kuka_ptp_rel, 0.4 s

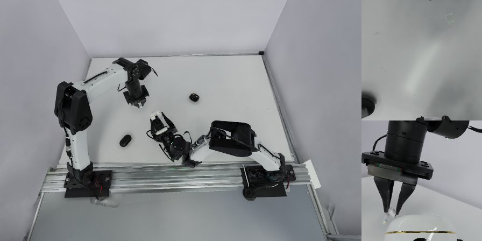R joints 80 135 66 82 53 -24, 224 88 155, 89 43 12, 40 -89 24, 54. L joints -33 117 100 -73 1 -59, 328 182 115, -1 0 -100, 42 -91 -1, 16. Camera -197 -12 876, 49 0 -87, -3 -100 -2

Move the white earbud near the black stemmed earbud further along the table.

R: PTP_REL {A1 0.00, A2 0.00, A3 0.00, A4 0.00, A5 0.05, A6 0.00}
R: GRIP(43.6)
L: PTP_REL {A1 -0.76, A2 4.35, A3 -2.94, A4 3.47, A5 3.27, A6 5.13}
L: GRIP(9.4)
